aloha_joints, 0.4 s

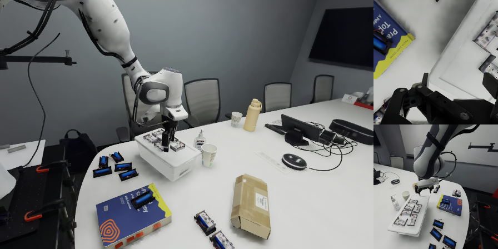R joints 14 34 -12 -115 11 149 34, 603 23 194, 0 1 -100, 65 76 1, 88. Camera 293 -611 664, 47 76 -45, 87 -49 8
[0.238, 0.591, -0.203, -2.006, 0.185, 2.600, 0.602, 1.00]

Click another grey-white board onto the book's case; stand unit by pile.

[0.343, 0.747, -0.273, -1.710, 0.250, 2.424, 1.041, 1.00]
